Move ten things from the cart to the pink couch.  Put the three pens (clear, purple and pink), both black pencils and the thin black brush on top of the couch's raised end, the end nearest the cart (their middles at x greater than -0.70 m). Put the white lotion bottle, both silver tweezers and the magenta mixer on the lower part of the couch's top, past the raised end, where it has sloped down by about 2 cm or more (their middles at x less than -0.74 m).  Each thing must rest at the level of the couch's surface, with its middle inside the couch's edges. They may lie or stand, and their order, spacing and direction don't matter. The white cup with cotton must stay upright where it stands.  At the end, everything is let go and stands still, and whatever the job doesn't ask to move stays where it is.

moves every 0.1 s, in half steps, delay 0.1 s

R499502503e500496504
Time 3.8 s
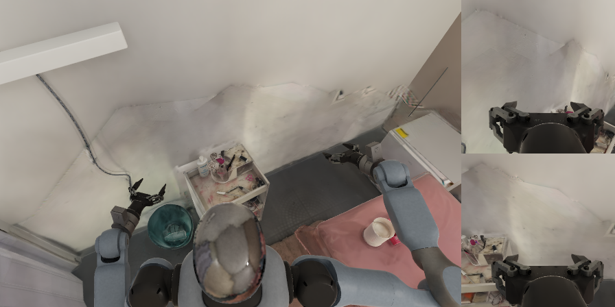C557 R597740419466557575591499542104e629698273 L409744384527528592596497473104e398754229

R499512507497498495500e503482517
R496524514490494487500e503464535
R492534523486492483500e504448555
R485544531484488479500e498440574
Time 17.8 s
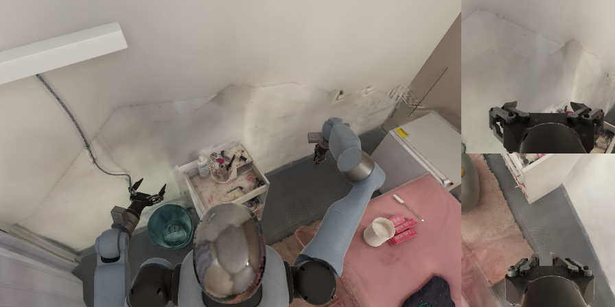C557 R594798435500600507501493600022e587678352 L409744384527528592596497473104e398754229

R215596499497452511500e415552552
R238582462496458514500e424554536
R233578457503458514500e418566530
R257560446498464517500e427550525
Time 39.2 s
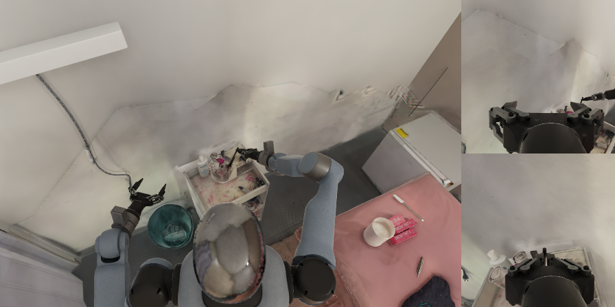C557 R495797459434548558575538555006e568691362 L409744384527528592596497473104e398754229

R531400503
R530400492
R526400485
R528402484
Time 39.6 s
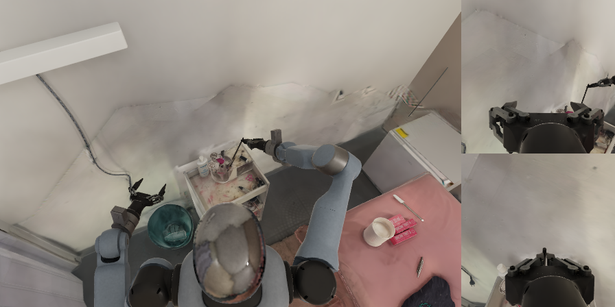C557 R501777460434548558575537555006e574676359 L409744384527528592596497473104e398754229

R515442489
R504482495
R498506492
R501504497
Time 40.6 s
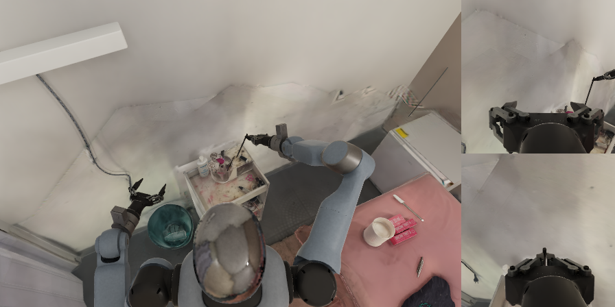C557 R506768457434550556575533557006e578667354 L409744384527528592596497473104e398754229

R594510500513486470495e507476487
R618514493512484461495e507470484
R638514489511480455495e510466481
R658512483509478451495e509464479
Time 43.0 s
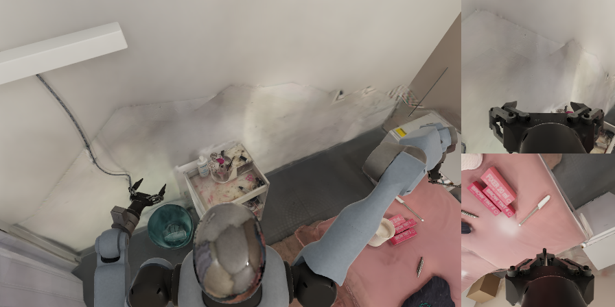C557 R688739374549586491517501599007e587637330 L409744384527528592596497473104e398754229

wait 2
R505524497
R509550492
R513572486
R512576484
R508560486
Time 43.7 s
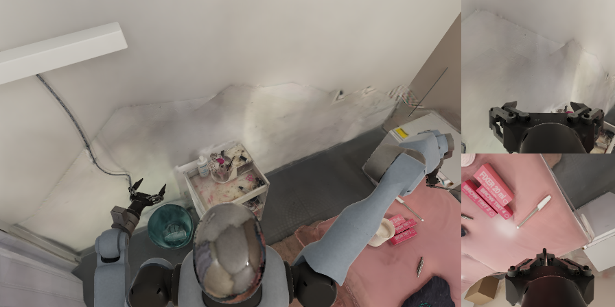C557 R691749374550586491517500599007e590641332 L409744384527528592596497473104e398754229

R509560488
R511566491
R513566486
R514564488
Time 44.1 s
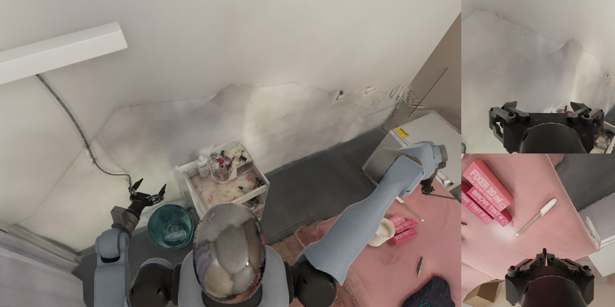C557 R693761371549587491517501599007e594648334 L409744384527528592596497473104e398754229

R514564492
R512560489
R508536493
R506528499
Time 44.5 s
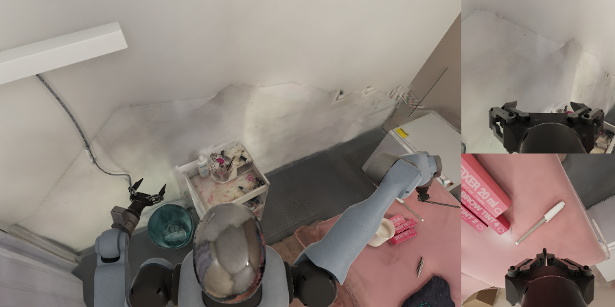C557 R695773369549587491517501599007e597655336 L409744384527528592596497473104e398754229

R504530503
R503532496
R503526498
R503520501
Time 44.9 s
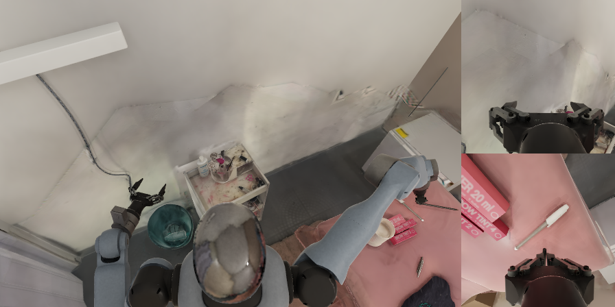C557 R696779369549587491517501599007e598658337 L409744384527528592596497473104e398754229

R503518501
R502516499
R502516499
R501516502
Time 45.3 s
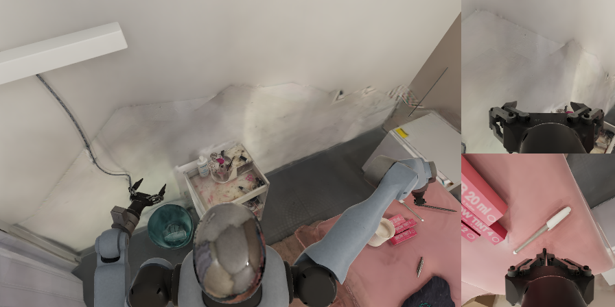C557 R696782368549586491517501599007e599661338 L409744384527528592596497473104e398754229

R501512502
R502506499
hold
hold
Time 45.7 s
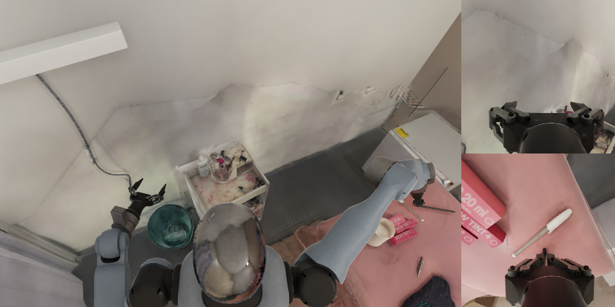C557 R696784368549587491517501599007e599662338 L409744384527528592596497473104e398754229

hold
R500502500502500499517
R500502500502500499517
R498502497500500500513
hold
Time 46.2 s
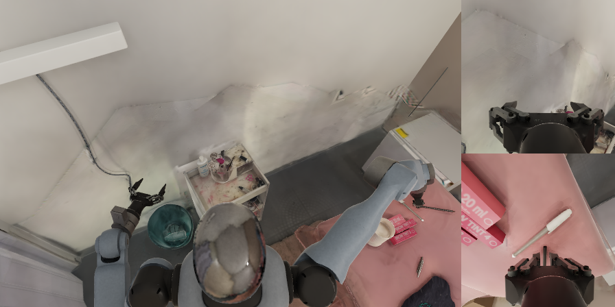C557 R696784368550586491517500599020e599662338 L409744384527528592596497473104e398754229

hold
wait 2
R489478509499502503500
R477458515500502504500
R471440539507506512500
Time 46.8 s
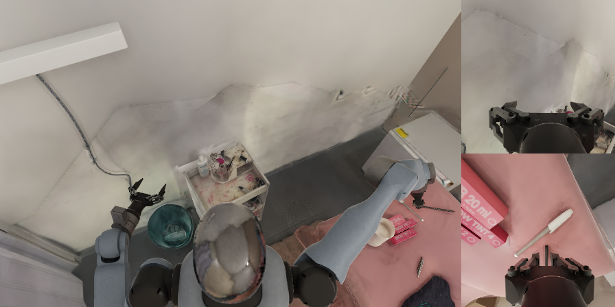C557 R695782369549587490518501598021e599661337 L409744384527528592596497473104e398754229

R467440548506510519500
R476432564509512520500
R477428573511514524500
R478424572513514523500
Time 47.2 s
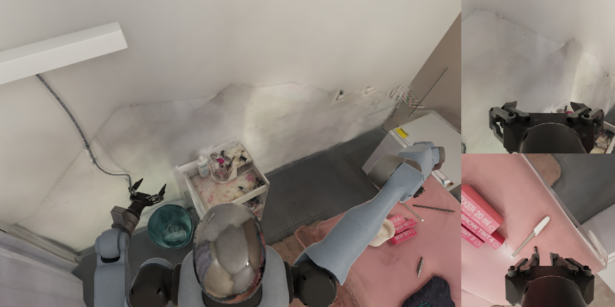C557 R687770377534594490526501597021e600658335 L409744384527528592596497473104e398754229

R481424573512514521500
R478426572510514522500
R483426572512514521500
R499452544508508509500
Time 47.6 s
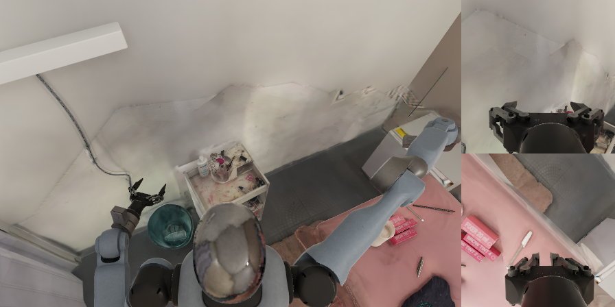C557 R680756391514599493537501593021e604665335 L409744384527528592596497473104e398754229

R514478517
R508496502
hold
hold
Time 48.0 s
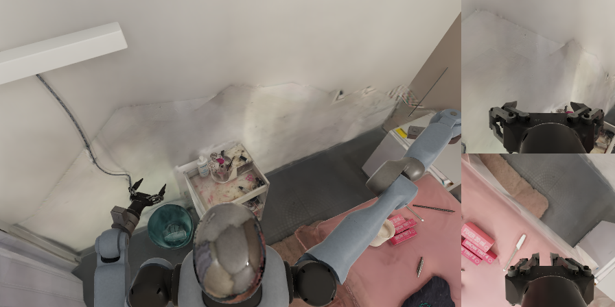C557 R681752394513599495539500592021e605674337 L409744384527528592596497473104e398754229

hold
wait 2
R485512515505498504500e498496501
R443540557512496514500e491500509
R379578607522492527500e480506522
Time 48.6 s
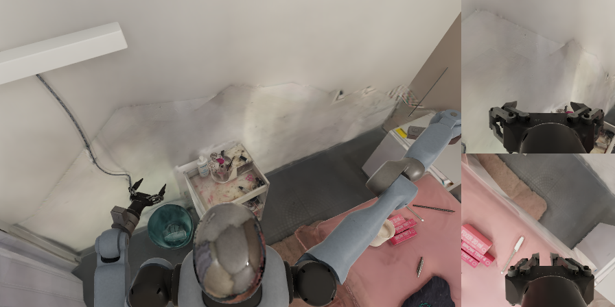C557 R678753397510599498538498592021e605675337 L409744384527528592596497473104e398754229

R310608655530490538500e468510534
R248624669535492549500e462518542
R330580598520496535500e474512526
R305580589517500539500e471522530
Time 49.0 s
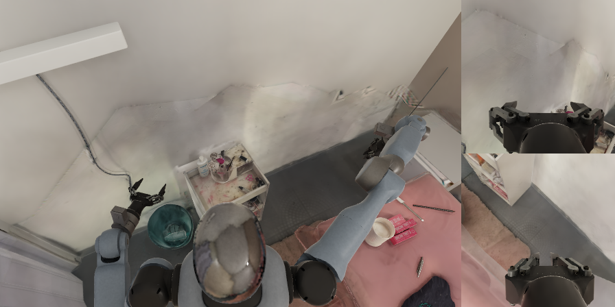C557 R641772427483596521535486593021e599678343 L409744384527528592596497473104e398754229

R222588631528510558500e462532538
R275574578513504543500e465526531
R275566553507510544500e464526529
R221560574511526560500e457536533
